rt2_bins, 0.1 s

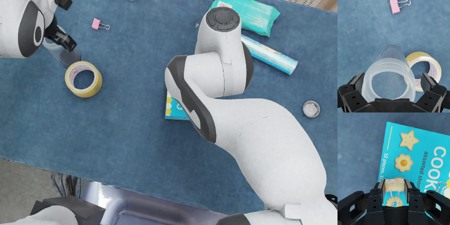R 546 -1 85, -12 -3 -99, -48 88 3, 29. L 488 418 155, 1 -1 -100, -17 -99 1, 85. Camera 243 -6 1086, 18 7 -98, 36 -93 0

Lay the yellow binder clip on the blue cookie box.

0 128 128 128 127 128 128 116 128 128 128 127 128 128 120
